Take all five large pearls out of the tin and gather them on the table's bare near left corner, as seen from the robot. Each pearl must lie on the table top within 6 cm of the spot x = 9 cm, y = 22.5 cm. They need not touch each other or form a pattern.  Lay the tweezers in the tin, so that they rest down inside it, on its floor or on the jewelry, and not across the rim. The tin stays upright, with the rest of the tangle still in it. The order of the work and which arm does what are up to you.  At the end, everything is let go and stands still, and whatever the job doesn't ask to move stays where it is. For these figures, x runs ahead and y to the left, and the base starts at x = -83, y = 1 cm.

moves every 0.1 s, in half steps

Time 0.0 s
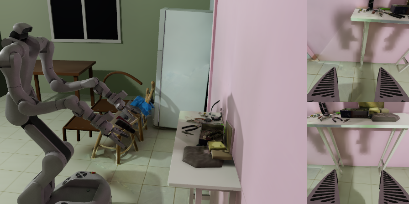C520 R461714650578563495492502400119e314657671 L469718758576565492492497400120e324657783 E500530

R496496498 L499496494506506501500 E501499
R490492497 L499492490514512503500
R481488492 L503484486522520504500
R477486490 L502482484526526503500
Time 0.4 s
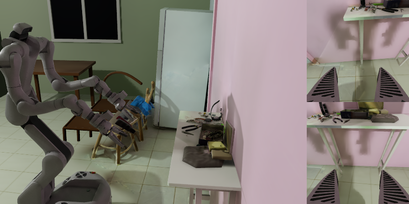C520 R459712649578563495492502400119e312657671 L469717755574567491483505401120e327656786 E500530

R473480487 L504476483535534505500
R467478487 L504472481541540506500
R464476486 L506466483545542505500
R463476488 L509462487545544504500
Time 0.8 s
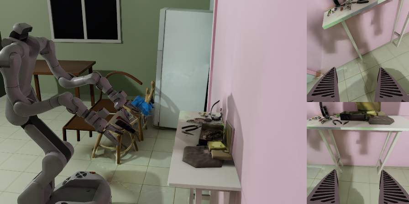C520 R453707646578563495492502400119e307658669 L467713745566574488451531418120e342647796 E500530

R462474486 L509458487545546504500
R460474486 L511456491544546502500
R460474486 L511452491540548502500
R463476488 L511450489540548502500
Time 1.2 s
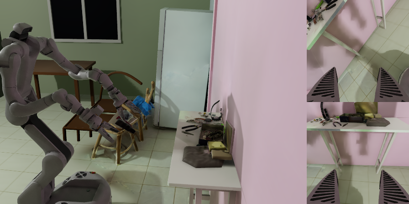C520 R445701643578563495492502400119e303659667 L464710738558581488425547453120e360630804 E500530

R463476488 L513444489538548500500
R463474488 L514440480536550498500
R463474488 L510440475534554499500
R463474488 L503442470532554499500
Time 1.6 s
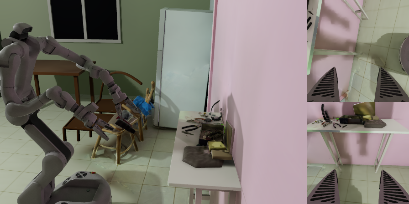C520 R438695640578563495492502400119e298659666 L460704733550586489414550498120e372611805 E500530

R463474488 L499442470532556499500e536422496
R463474488 L490446465530556501500
R463474488 L480454464530558503500
R463474488 L478454464528560503500
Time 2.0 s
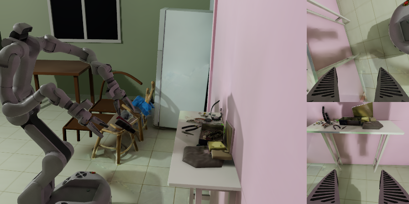C520 R432690637578563495492502400119e295660664 L456698727544589489419544538120e378598804 E500530

R463474488 L474454464526560503500
R463474488 L470458467526560503500
R463474490 L464460465526560503500e518424478
R460474486 L460460464524562504500e517420472
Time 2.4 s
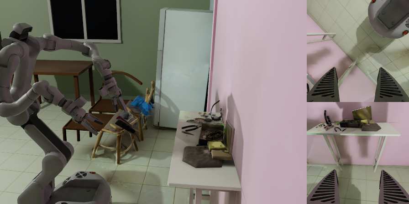C520 R424684635579561496493503400119e289659658 L446692720534594490446528579120e382584801 E500530

R460474482e469486393 L462452460522562502500
R459474476e474484400 L456458462522562504500
R457470472e472482418 L446466463521564506500
R455468472e470482439 L444466465521564506500e507426455
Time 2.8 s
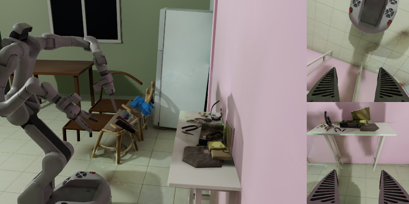C520 R417679632578563496492503400119e284657644 L435685713525596492485512598120e384573795 E500530

R462474480 L445470469519560506500e507422449
R468478485 L458456462515558505500
R473482491 L461466470511548505500
R475486490 L461478476511540505500
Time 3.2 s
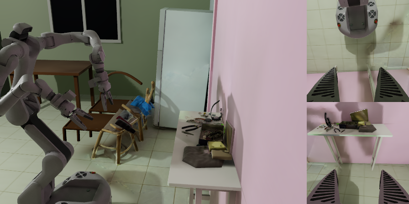C520 R411674629578563495492502400119e280655638 L426680707519598493522502598120e385562786 E500530

R481490494e475484470 L470486481506530503500e496452458
R485492495e475482468 L478488486504524504500e492450463
R491496493 L497480490502512500500
R496502496 L497490494
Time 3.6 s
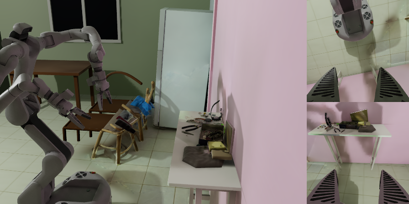C520 R409672628578563495492502400119e277653634 L423678705516598494534500594120e384556781 E500530

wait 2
B505498500
B509496500
B514494500
B517493501
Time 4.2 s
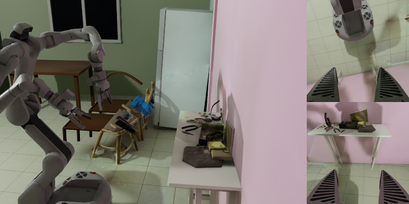C520 R410673628578563495492502400119e278652633 L424678704516599494534500594120e385556780 E500530

B519492501
B520491501
B520491501
B520491502
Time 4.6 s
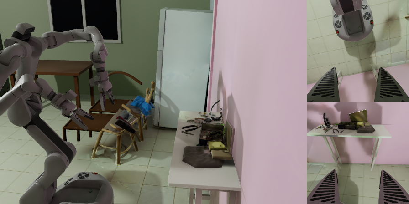C520 R414673626578563495492502400119e282652631 L428678702516599494534500594120e389556778 E500530

B520491502
B520491502
B520491502
B520491502
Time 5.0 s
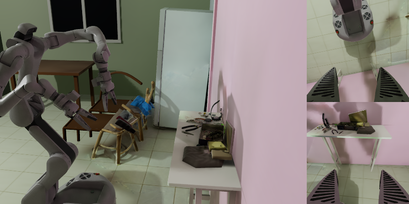C520 R419673623578563495493502400119e287652629 L432678700516599494534500594120e394556776 E500530

B520491502
B520491502
B520492502
B520492502
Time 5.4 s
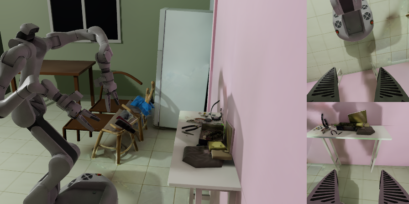C520 R423673621578563496493502400119e291652626 L437678698516599494534500594120e398556773 E500530

B520492502
B520491501
B520491501
B520491502
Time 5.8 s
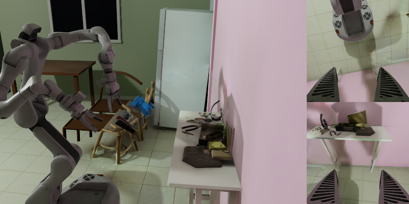C520 R428673619578563496493502400119e296652624 L441678696516599494534500594120e402556771 E500530

B520491502
B520491502
B520491502
B521491502
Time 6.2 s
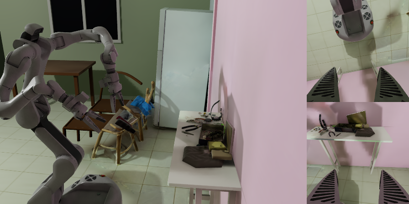C520 R433673617578563496493502400119e301652622 L446678694516599494533500594120e406556769 E500530

B521491502
B521491502
B520491502
B520491502
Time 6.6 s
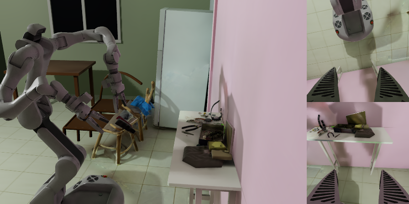C520 R437673616578563496494502400119e305652619 L450678693516599494533500594120e410556767 E500530

B520492502
B520492502
B520492502
B520491502
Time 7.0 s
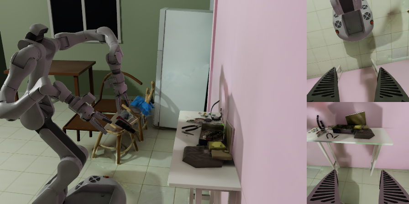C520 R442673614578563497494502400119e310652617 L455678691516599494533500595120e415556765 E500530

B520491502
B520491502
B520491502
B520491502
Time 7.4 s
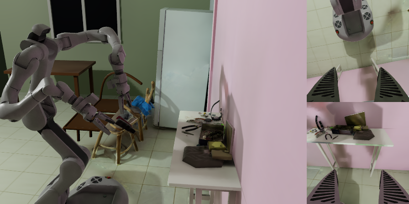C520 R447673612578563497494502400119e315652614 L459678689516599494532500595120e419556763 E500530

B520491501
B520491502
B520491502
B520491502
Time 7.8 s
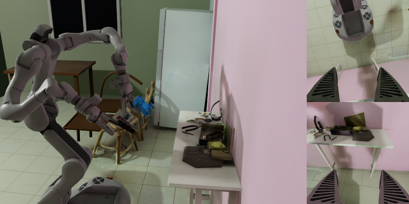C520 R452673610578563497495502400119e320652612 L463678687516599495532500595120e423556761 E500530

B520491502
B520491502
B520491502
B520492502
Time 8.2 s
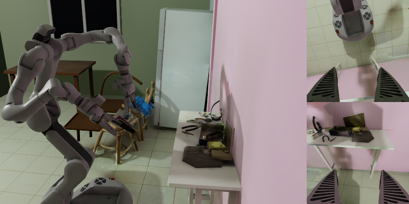C520 R456673608578563497495502400119e324652610 L468678685516599495532500595120e427556759 E500530

B520492502
B520492502
B520491502
B520491502
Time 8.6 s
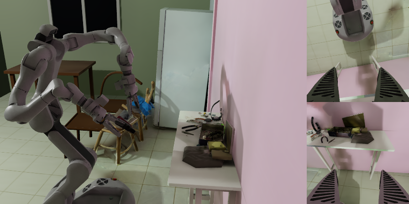C520 R461673606578563498495502400119e329652607 L472678683516599495531500595120e432556757 E500530

B520491502
B520491502
B520491501
B520491501
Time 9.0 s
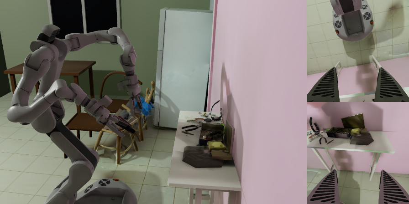C520 R466673604578563498496502400119e334652605 L477678681516599495531500595120e436556755 E500530

B521491502
B521491502
B521491502
B520491502
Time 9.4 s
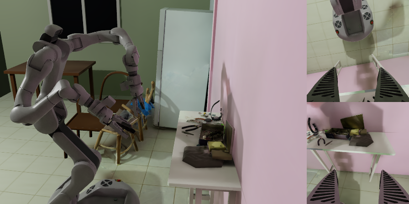C520 R470673602578563498496502400119e338652603 L481678679516599495531500595120e440556753 E500530

B520491502
B520491502
B520491502
B520491502
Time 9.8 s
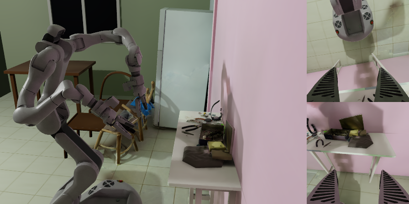C520 R475673600578563498496502400119e343652600 L486678677516599495531500595120e444556751 E500530

B520491502
B520492502
B520492502
B520492502
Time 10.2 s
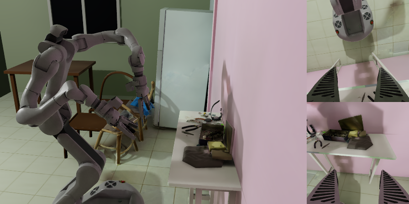C520 R480673598578563499497502400119e348652598 L490678676516599495530500595120e449556749 E500530

B520491502
B520491502
B520491502
B520491502
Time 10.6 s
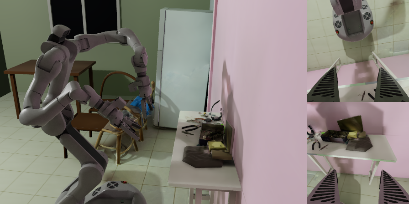C520 R485673596578563499497502400119e353652596 L495678674516599495530500595120e453556747 E500530

B520491502
B520491502
B520491502
B520491501
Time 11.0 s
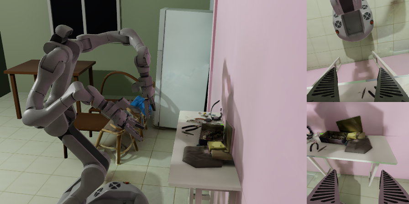C520 R489673595578563499497502400119e357652594 L499678672516599495530500596120e457556745 E500530

B520491501
B520491502
B520491502
B520491502
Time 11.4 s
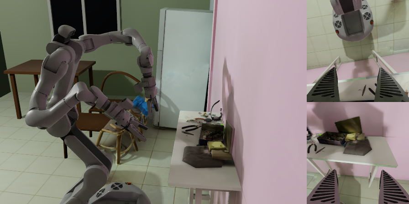C520 R494673593578563499497502400119e362652592 L504678670516599495529500596120e462556743 E500530

B520491502
B520491502
B520491502
B520492502
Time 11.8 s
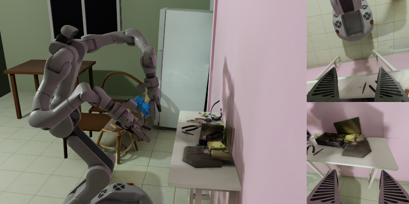C520 R499673591578563500498502400119e367652589 L508678668516599495529500596120e466556742 E500530

B520492502
B520492502
B520491502
B520491502
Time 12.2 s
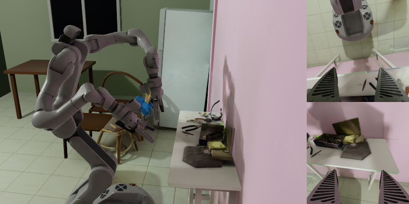C520 R504673589578563500498502400119e372652587 L513678667516599495529500596120e470556740 E500530

B520491502
B520491502
B520491502
B520491502
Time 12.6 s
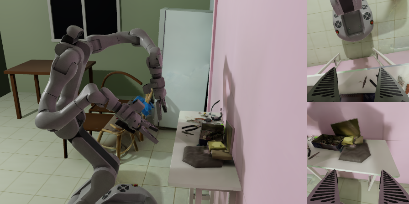C520 R508673587578563500498502400119e376652585 L517678665516599495528500596120e474556738 E500530

B520491501
B520491501
B520491502
B520491502
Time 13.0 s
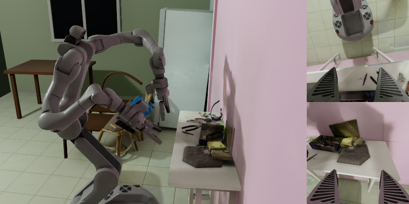C520 R513673586578563500499502400119e381652583 L522678663516599495528500596120e479556736 E500530

B520491502
B520491502
B520491502
B520491502
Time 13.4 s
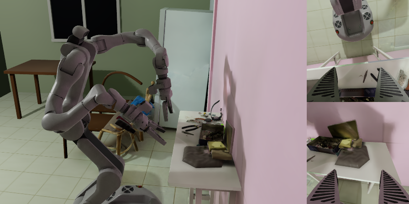C520 R518673584578563501499502400119e386652581 L527678661516599495528500596120e483556734 E500530

B521491502
B521491502
B520491502
B520491502
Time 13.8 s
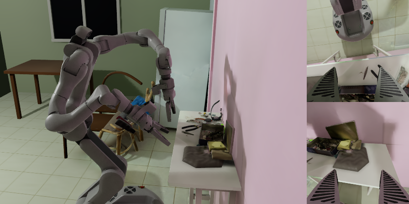C520 R523673582578563501499502400119e391652578 L531678660516599495528500596120e487556732 E500530

B520491502
B520491502
B520492502
B520492502
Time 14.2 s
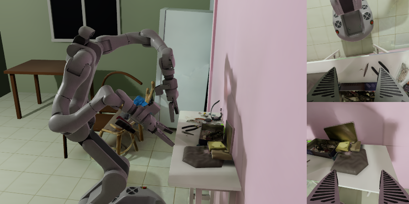C520 R528673580578563501500502400119e396652576 L536678658516599495527500596120e492556730 E500530

B520491502
B520491502
B520491502
B520491502
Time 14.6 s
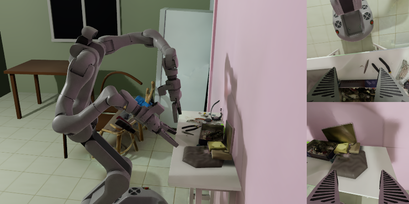C520 R532673579578563501500502400119e400652575 L540678657516599495527500596120e496556729 E500530

B520491502
B520491502
B520491501
B520491501
